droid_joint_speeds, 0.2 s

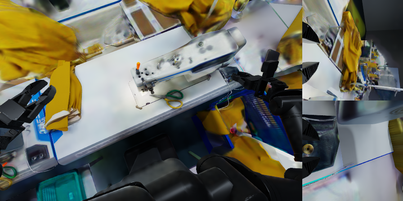R joints 63 -52 -57 -94 -60 31 22, 278 -709 22, 69 -12 -71, -17 -98 0, 30. L joints -10 70 -4 -121 68 21 -26, 496 184 267, 57 -81 -17, -82 -58 0, 35. Camera 204 -117 699, 19 -8 -98, -40 -92 0

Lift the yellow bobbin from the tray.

[-0.07, -0.02, 0.15, 0.09, 0.03, -0.11, -0.01, 0.69, 0.00, 0.00, 0.00, 0.00, 0.00, 0.00, 0.00, 0.62]
